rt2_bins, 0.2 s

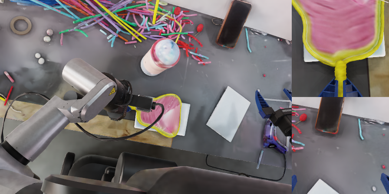R 349 -319 180, 80 22 -56, 28 -96 3, 102. L 231 115 35, 0 -49 -87, -100 0 0, 5. Camera 107 236 844, 20 -20 -96, 18 -95 24

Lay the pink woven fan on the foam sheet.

0 128 128 128 128 128 128 0 129 125 125 128 128 127 255
